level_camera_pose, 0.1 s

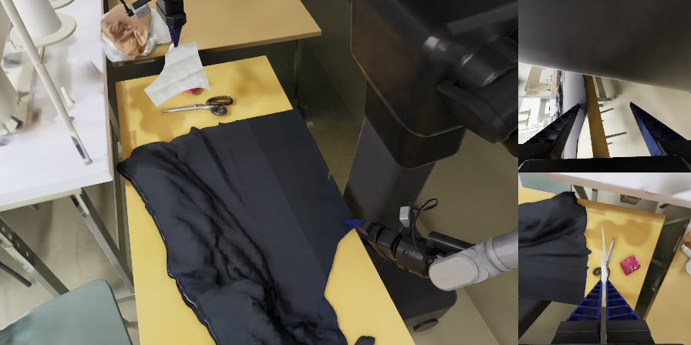R -246 633 1015, -13 99 -7, -47 0 89, 9. L 260 934 568, -58 46 67, 56 82 -8, 97. Camera 904, 0 77 64, 100 0 0
R438658504487599493453500589009 L565733392442546567556582492097

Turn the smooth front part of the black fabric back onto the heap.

R438658504487599493454500589000 L567734392443547567557582491095
